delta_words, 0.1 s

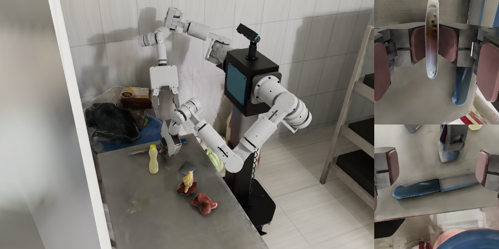R -111 1021 1582, 9 83 -55, -98 -1 -18, 101. L -125 1190 1465, -19 85 49, -34 -53 78, 17. Camera 1232, 0 56 83, 100 0 0

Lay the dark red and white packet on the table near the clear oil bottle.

R right 1 down 6 near 1 tipaway 0 L right 0 close 1
